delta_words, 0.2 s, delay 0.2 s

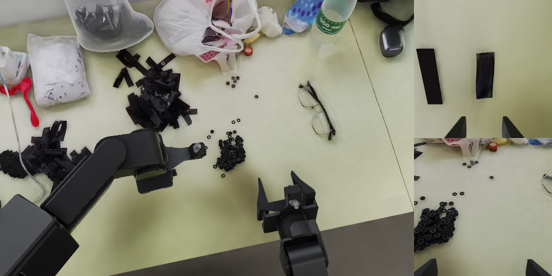R 142 852 150, -18 39 90, 98 -2 20, 64. L -103 874 173, 0 100 1, 25 1 -97, 26. Camera 926, 0 96 27, 100 0 0

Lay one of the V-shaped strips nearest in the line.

R left 67 away 56 tipnear 14 ccw 6 tipright 5 close 38 L left 99 up 27 near 50 tipaway 5 ccw 11 tipright 9
